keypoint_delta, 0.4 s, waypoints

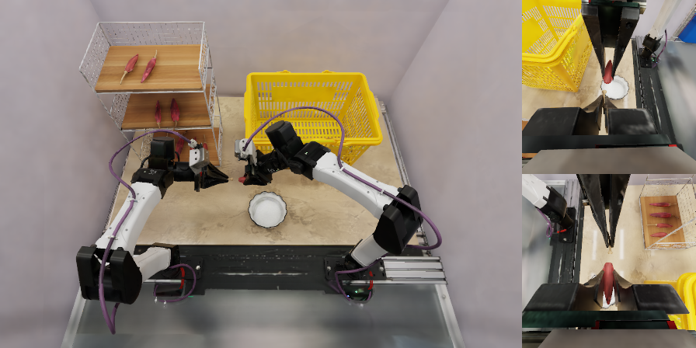R -39 740 390, -84 54 -4, -3 2 100, 18. L -105 736 391, 97 21 12, 13 -4 -99, 4. Camera 957, 1 88 48, 100 -1 0

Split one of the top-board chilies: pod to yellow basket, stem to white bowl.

R567425600502509536512508526 L615559474467580520464579510
